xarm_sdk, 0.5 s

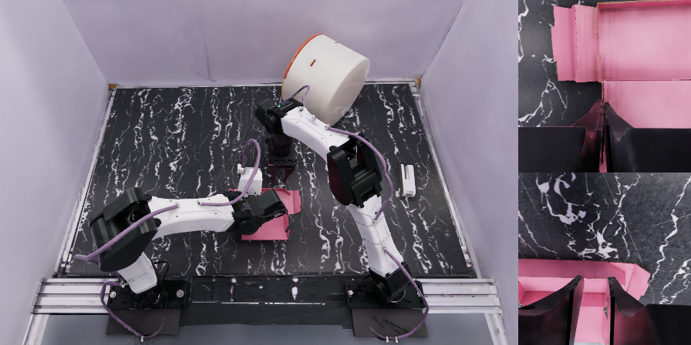R 339 -41 48, -2 2 -100, 3 -100 -2, 24. L 212 62 56, 66 7 -75, -1 -99 -10, 2. Camera -194 11 966, 51 1 -86, 0 -100 -1
right.set_servo_cartesian([339.3, -41.3, 47.6, -178.6, 1.2, 1.8])
right.set_gripper_position(219)
left.set_servo_cartesian([212.3, 62.0, 55.9, -172.1, -41.1, -5.7])
left.set_gripper_position(15)

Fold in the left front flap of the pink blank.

right.set_servo_cartesian([340.4, -46.1, 49.4, -180.0, 0.7, 1.8])
right.set_gripper_position(228)
left.set_servo_cartesian([212.3, 62.1, 55.9, -171.9, -41.1, -5.8])
left.set_gripper_position(0)
